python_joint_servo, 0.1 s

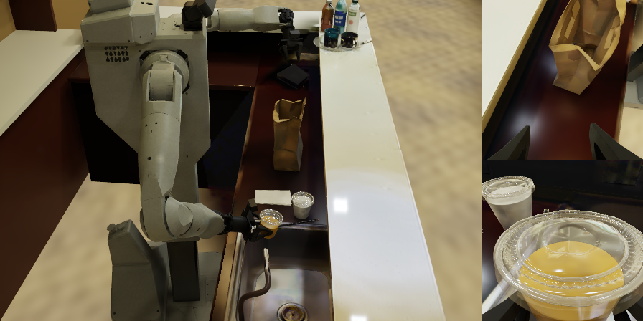R joints 3 -68 68 115 -41 28 -45, 331 -255 238, 93 18 -32, 19 -98 0, 63. L joints 20 78 -19 -81 34 0 88, 524 522 547, 9 -70 -71, -99 -12 0, 50. Torso joints -199. Base. Head -6 57. Camera 152 -1655 1495, 5 82 -56, 100 -6 0
right.servo_j([0.050, -1.195, 1.188, 2.003, -0.716, 0.491, -0.789])
right.gripper.move(0.063)
left.servo_j([0.345, 1.370, -0.332, -1.412, 0.587, 0.008, 1.533])
left.gripper.move(0.050)
torso.move(-0.199)
base.move(0.000, 0.000, 0.000)
head.move(-0.105, 1.003)

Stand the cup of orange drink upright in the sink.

right.servo_j([0.072, -1.205, 1.146, 1.994, -0.741, 0.504, -0.803])
right.gripper.move(0.062)
